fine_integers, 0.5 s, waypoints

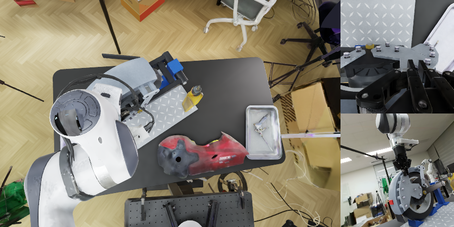R 539 251 320, 7 3 -100, -45 89 0, 13. Camera 461 135 904, 15 -15 -98, -13 -98 13
53911,25061,32003,-7071,29829,233,1262

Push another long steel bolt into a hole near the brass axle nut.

53882,25114,32040,-7034,29832,268,2663
